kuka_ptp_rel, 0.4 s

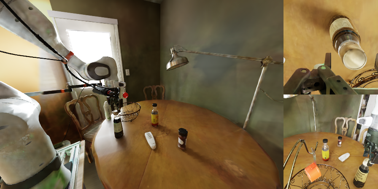R joints 14 -27 9 -158 6 131 -5, 336 138 214, -2 0 -100, -39 92 1, 63. Camera 221 -398 466, 52 81 -27, 83 -55 -6

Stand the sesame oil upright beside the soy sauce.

PTP_REL {A1 -4.06, A2 11.52, A3 -1.69, A4 14.68, A5 -2.54, A6 -3.28, A7 0.87}
GRIP(73.7)
